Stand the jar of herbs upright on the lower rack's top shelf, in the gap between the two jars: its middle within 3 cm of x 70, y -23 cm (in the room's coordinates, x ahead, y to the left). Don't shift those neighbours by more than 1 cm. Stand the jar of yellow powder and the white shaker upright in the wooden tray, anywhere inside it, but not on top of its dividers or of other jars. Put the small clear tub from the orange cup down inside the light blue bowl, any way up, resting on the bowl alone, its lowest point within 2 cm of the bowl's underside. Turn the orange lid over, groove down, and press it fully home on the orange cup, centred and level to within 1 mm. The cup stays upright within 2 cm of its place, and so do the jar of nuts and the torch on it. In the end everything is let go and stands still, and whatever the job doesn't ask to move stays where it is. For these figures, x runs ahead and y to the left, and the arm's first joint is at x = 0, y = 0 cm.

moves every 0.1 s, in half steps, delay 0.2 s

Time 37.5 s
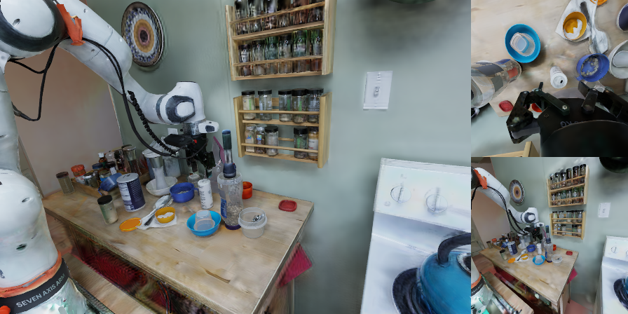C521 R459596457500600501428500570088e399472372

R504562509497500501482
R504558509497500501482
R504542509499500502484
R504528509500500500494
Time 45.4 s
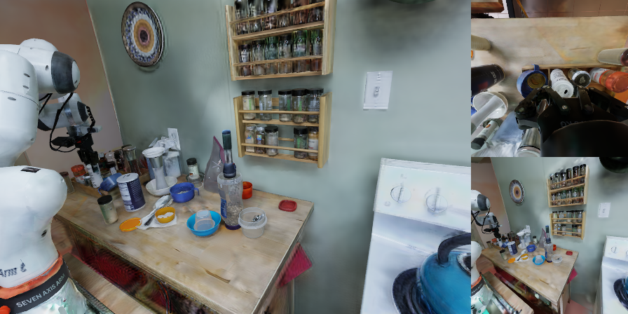C521 R323599501502600498415503553050e373489403

R489546512
R489532512504500505490
R489522512504500505490
R489514512
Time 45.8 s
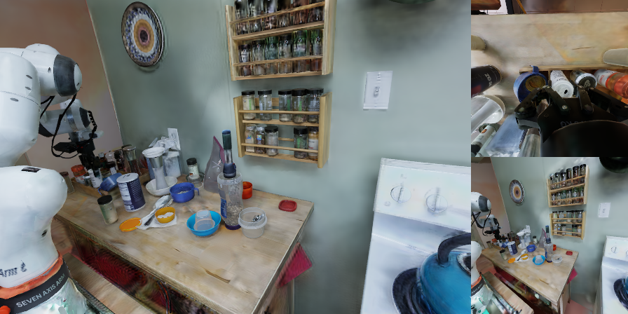C521 R323605501502600498415503553050e372491405

R489512512
R489510512
R492510511
R494510508
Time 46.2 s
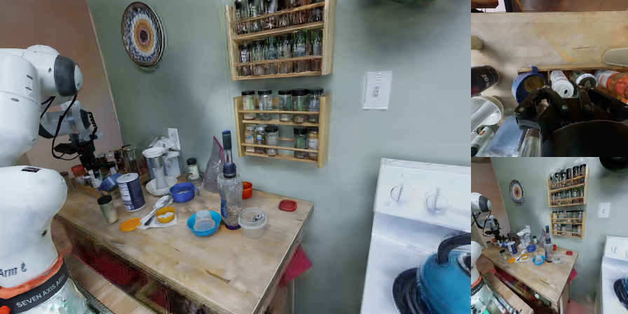C521 R323606501501600499415502553050e372491405

R497506505
R498502504
R498498504
hold
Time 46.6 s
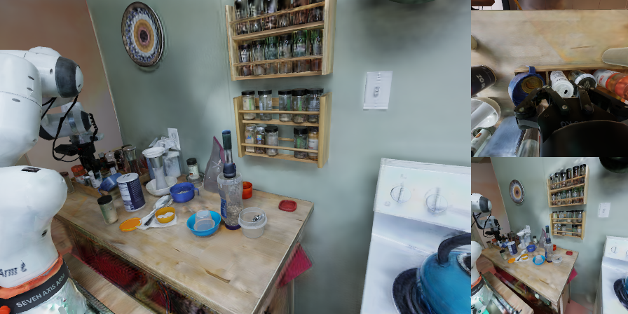C521 R322608502500600500415500553050e372492406

hold
hold
hold
hold
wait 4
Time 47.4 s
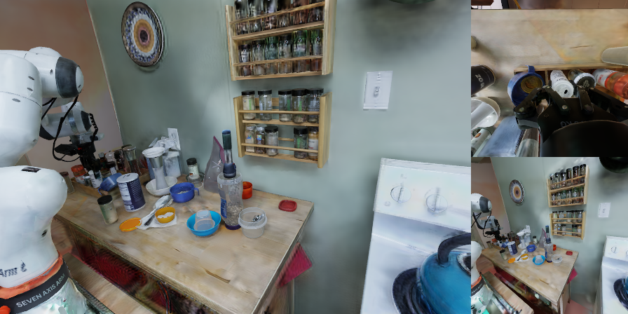C521 R322607502500600500415500553050e372492406

hold
R501500498498500499514
R501500498498500499514
R501500498498500499514
R501500498498500499509
R502480496
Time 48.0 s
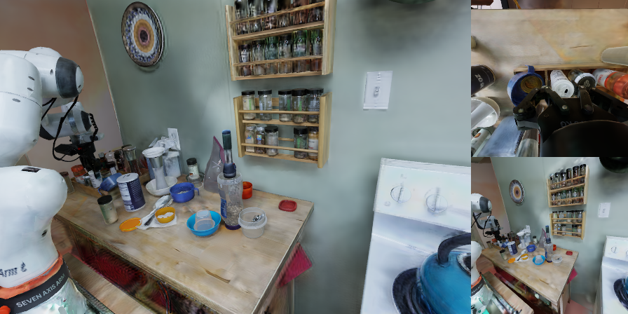C521 R321607503500600500415500553059e372492406

R502458496
R502430492
R502406483
R509384453500502500524
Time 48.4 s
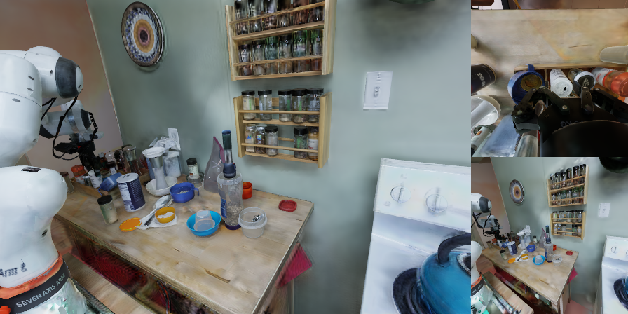C521 R322605503500600500416500554064e372491405

R517370425499504502524
R548406390501512498522
R577448360505518496512
R605490334506526494500
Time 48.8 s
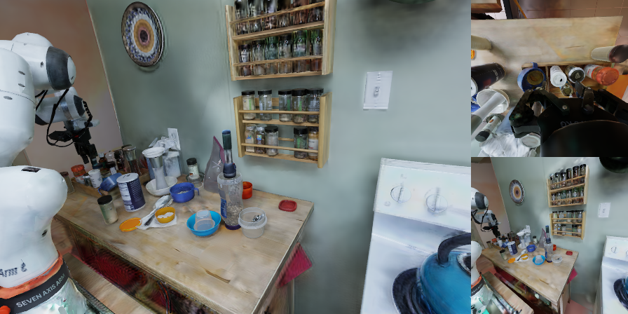C521 R322592503501600502416500555075e372487400

R617512324508530493500
R628520317514534491500
R633518311516536491500
R637516308516536491500
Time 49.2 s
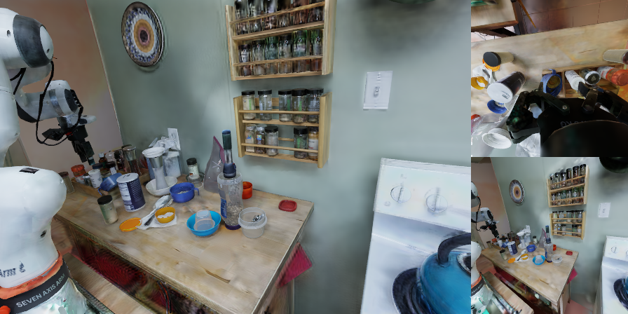C521 R333586483506600502423503564088e374474381

R641514305519536490500
R633516319518534492500
R624520333520532493500
R592536375516524495500
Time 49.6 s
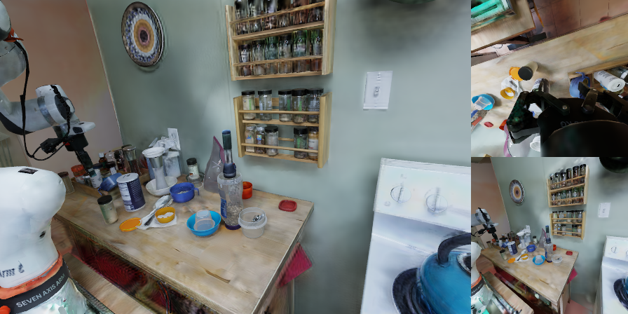C521 R350589459513599505435505576088e374467357

R566550415515518497500
R540542451512512499500
R526528473509508500500
R518514487506504501500
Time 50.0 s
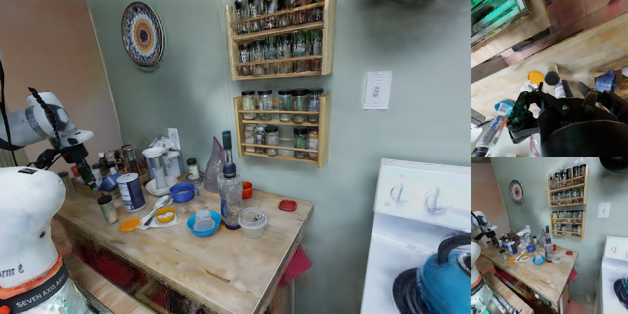C521 R362594442518598509444503583088e373466339

R515506492506502501500
R515504492
R515504492
R512504490
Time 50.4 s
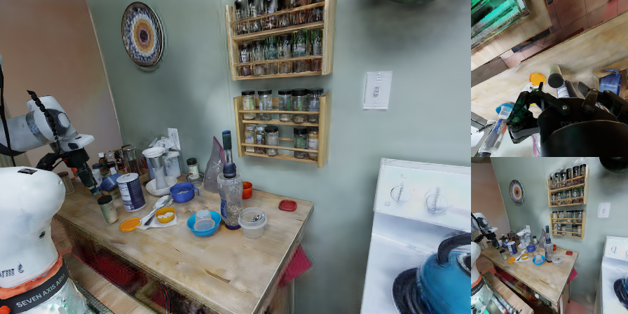C521 R363596441517598509445502584088e373466339

R506502492
R503500495
hold
hold
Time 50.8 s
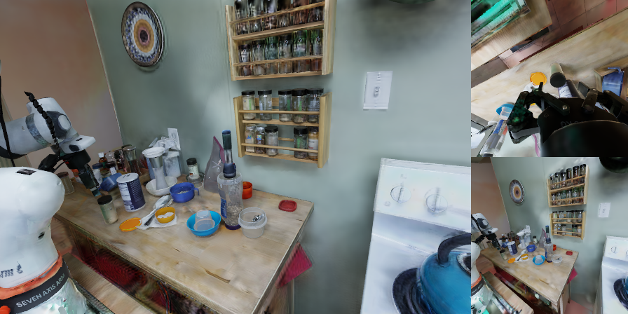C521 R365597440517598511446500584088e372466337

hold
hold
hold
hold
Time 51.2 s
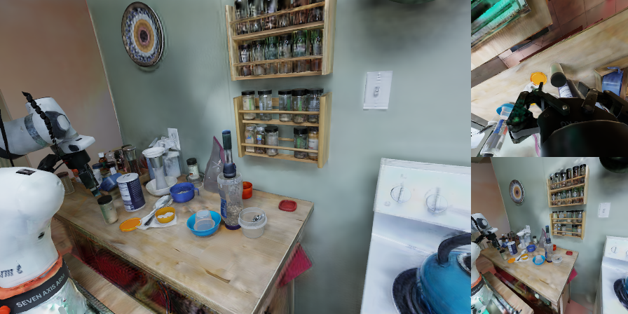C521 R365596440517598512446499584088e372467336

hold
hold
hold
hold
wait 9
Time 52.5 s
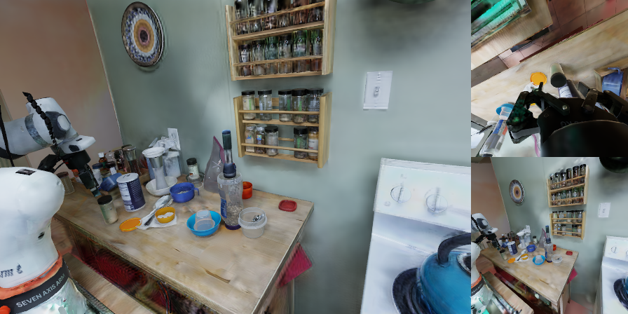C521 R365597440517598512445500584088e372467336

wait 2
R504512502
R505526503
R509542505
R512554504
R514560503
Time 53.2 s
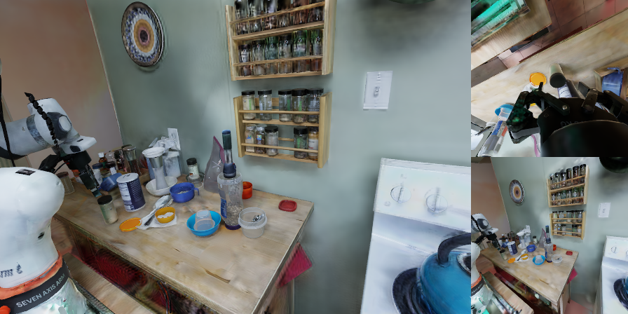C521 R365598440516598511446499584088e372466339

R513562500
R510558498500502496481
R507554499500502496481
R504538497502500496484
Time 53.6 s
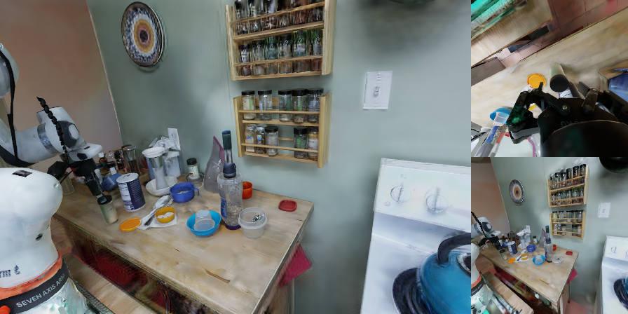C521 R367606442516598511445499584087e373466347

R501522498502500496494
R498510499
R498504499
hold
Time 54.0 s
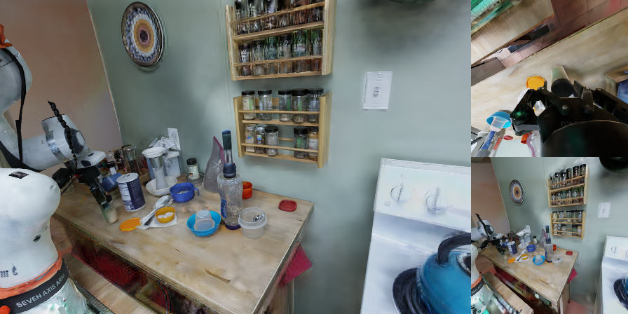C521 R368611442516598510445500584070e373466354

hold
R498502499501500498460
R501502498501500498460
R501502498500500500460
